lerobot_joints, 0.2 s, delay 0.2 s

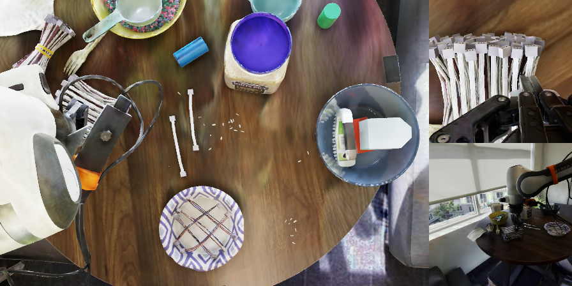R joints 3 27 17 -85 -8 110 -40, 657 195 69, 0 0 -100, -88 47 0, 4. Camera 614 -64 852, 5 3 -100, 0 -100 -3
{"j1.pos": 3.1, "j2.pos": 26.6, "j3.pos": 16.8, "j4.pos": -85.1, "j5.pos": -8.3, "j6.pos": 110.4, "j7.pos": -39.9, "grip.pos": 4}

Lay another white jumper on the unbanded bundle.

{"j1.pos": 3.1, "j2.pos": 26.6, "j3.pos": 16.8, "j4.pos": -85.1, "j5.pos": -8.3, "j6.pos": 110.4, "j7.pos": -39.9, "grip.pos": 21}
